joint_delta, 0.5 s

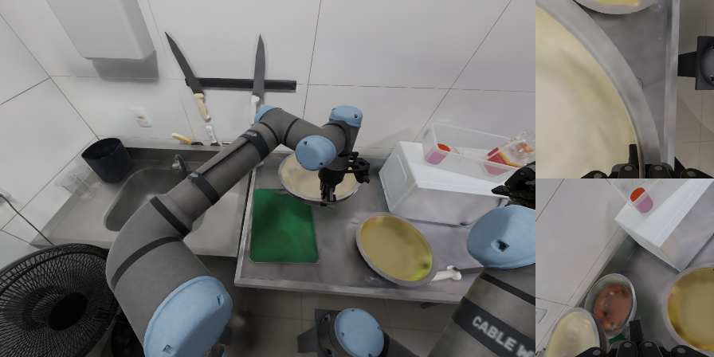R joints -123 -49 -94 -83 110 30, 216 -474 620, 73 -8 -68, -59 -58 -56, 0. L joints -128 -102 -70 -103 84 51, 337 -186 366, -14 -2 -99, -99 -1 14, 6. Camera -65 -21 938, 65 4 -76, 7 -100 0

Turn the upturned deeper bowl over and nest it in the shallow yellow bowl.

L472520475550545512494
